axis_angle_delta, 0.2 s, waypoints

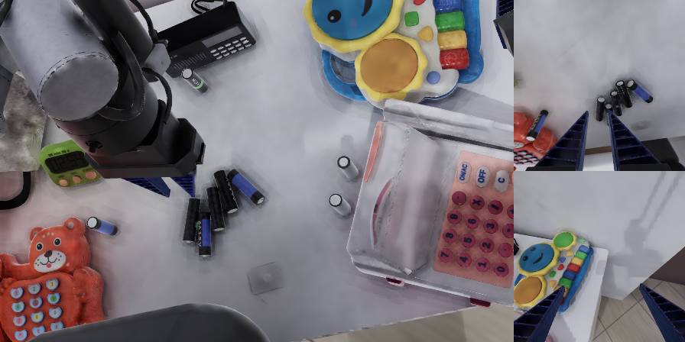R 436 -326 152, 78 20 -59, 25 -97 0, 103. L 350 99 45, -17 3 -99, -21 -98 1, 29. Camera 93 -200 835, 30 24 -92, -16 -94 -30

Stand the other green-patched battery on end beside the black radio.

left position: -0.8 -0.2 -1.2; rotation: 0.13 0.76 -0.63 4.8; gripper: 3.0
